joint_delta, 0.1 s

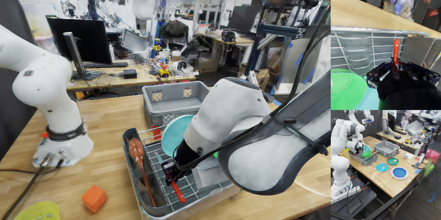R joints 23 38 21 -119 1 173 26, 450 474 101, 8 35 -93, -18 93 34, 14. Camera 186 576 545, 80 -23 -56, -27 -96 2

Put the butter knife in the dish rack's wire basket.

R505531497520499511498486
